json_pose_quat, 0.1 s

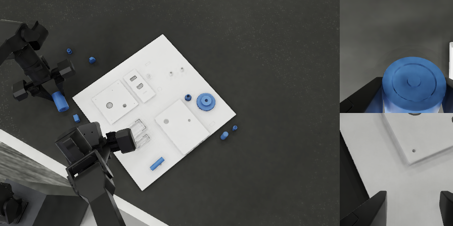R 286 62 84, 57 25 -78, 54 -83 13, 31. L 357 268 50, -27 -34 -90, 74 -67 3, 30. Camera 185 -180 897, 27 11 -96, 34 -94 -1
{"right": {"position": [0.286, 0.062, 0.084], "rotation": [0.032, -0.898, -0.291, -0.329], "gripper": 0.031}, "left": {"position": [0.357, 0.268, 0.050], "rotation": [0.106, 0.892, 0.392, -0.199], "gripper": 0.030}}

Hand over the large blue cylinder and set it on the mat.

{"right": {"rotation": [0.032, -0.898, -0.292, -0.329]}, "left": {"position": [0.347, 0.300, 0.041], "rotation": [0.113, 0.875, 0.416, -0.222], "gripper": 0.024}}
